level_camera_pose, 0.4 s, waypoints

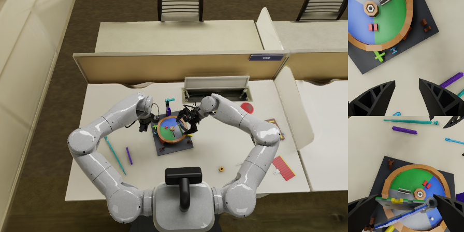R 55 1116 548, -62 77 -15, -42 -17 89, 79. L -145 1104 539, 0 100 0, -25 0 -97, 45. Camera 1272, 1 87 48, 100 -1 0
R514779387438577485458483589079 L464776385500600500475500403045

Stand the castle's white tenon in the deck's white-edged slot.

R504781387433571478467499594038 L464776385500600500475500403046
